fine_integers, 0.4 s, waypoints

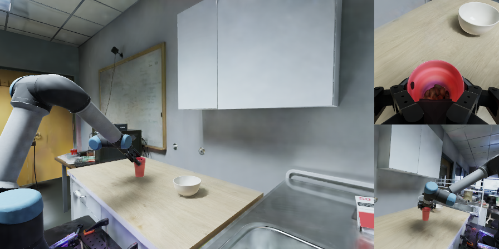R 573 256 288, 48 -52 -71, -73 -68 0, 67. Camera -36 -699 579, 73 68 -5, 68 -73 0
57290,25610,28793,24294,-10580,10081,6681

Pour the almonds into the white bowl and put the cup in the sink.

57757,24330,31594,24266,-10575,10053,2699
